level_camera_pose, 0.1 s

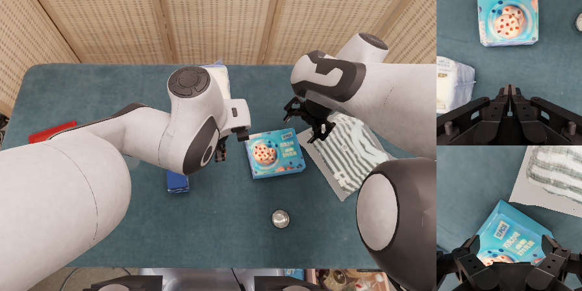R 252 766 347, -24 95 -20, 71 3 -70, 85. L 16 697 267, 18 98 3, 15 1 -99, 2. Camera 860, 1 93 36, 100 -1 0
R563692337476595480571503430085 L504674317518598503515501401002

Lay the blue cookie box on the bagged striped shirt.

R567691335467593485550503414085 L510680319518598503516500401000
